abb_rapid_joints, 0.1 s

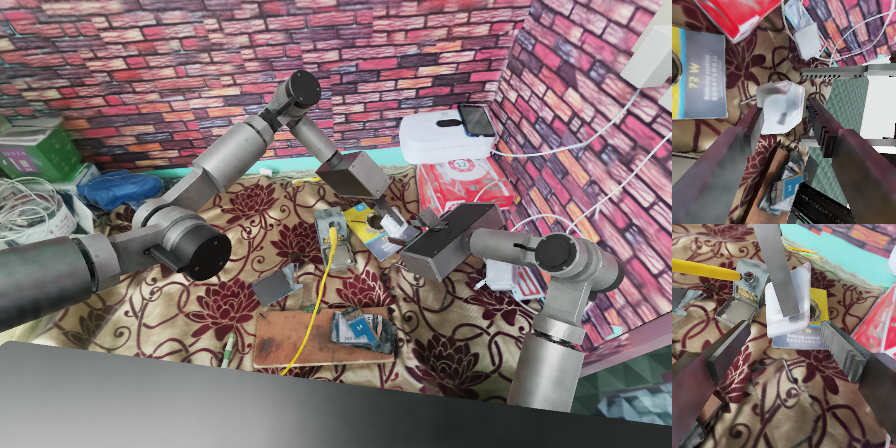R joints 116 -114 -82 -101 6 90 -51, 553 -84 160, 57 47 -68, 70 -70 11, 58. L joints -147 -117 101 -37 -40 85 11, 578 -59 163, -17 -70 -69, -59 -49 64, 33. Torso joints 488. Base. Head 7 52. Camera 145 7 687, 61 8 -79, 12 -99 0
T_ROB_R: MoveAbsJ [116.2,-114.4,-81.7,-101.3,5.7,89.8,-51.4], vmax, fine, tool0;
T_ROB_R: g_MoveTo 58.3;
T_ROB_L: MoveAbsJ [-146.9,-116.8,101.5,-37.4,-40.2,85.1,11.3], vmax, fine, tool0;
T_ROB_L: g_MoveTo 32.6;
Set_torso [488.0];
Set_base [0.0,0.0,0.0];
Set_head [6.9,51.7];

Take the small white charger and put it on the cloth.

T_ROB_R: MoveAbsJ [118.6,-114.7,-81.0,-108.1,5.2,98.8,-50.5], vmax, fine, tool0;
T_ROB_L: MoveAbsJ [-148.1,-114.5,101.6,-41.2,-39.5,90.0,8.7], vmax, fine, tool0;
T_ROB_L: g_MoveTo 5.9;
Set_head [6.8,51.6];
